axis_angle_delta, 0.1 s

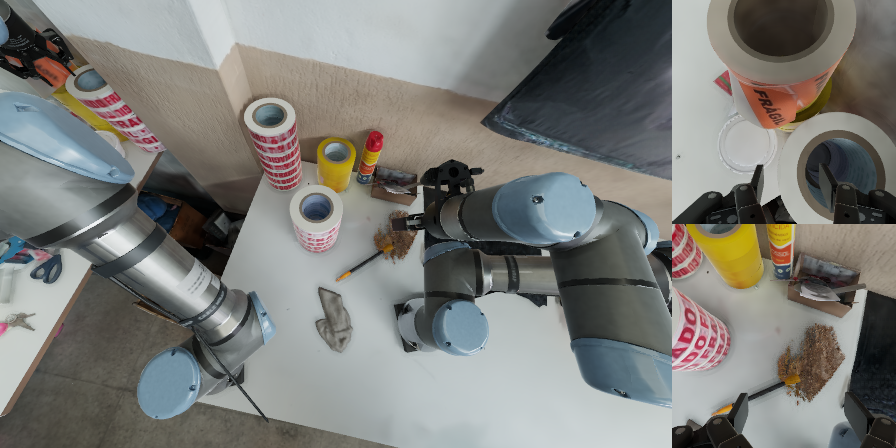R 249 -247 270, 34 0 -94, 0 -100 0, 87. L 765 622 312, 26 22 -94, 64 -77 0, 55. Camera 77 7 751, 37 -12 -92, -15 -99 7

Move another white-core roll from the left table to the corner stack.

right position: 0.0 0.0 0.0; gripper: 8.7
left position: 0.0 -0.1 -0.4; rotation: 0.99 0.12 -0.06 0.1; gripper: 5.4
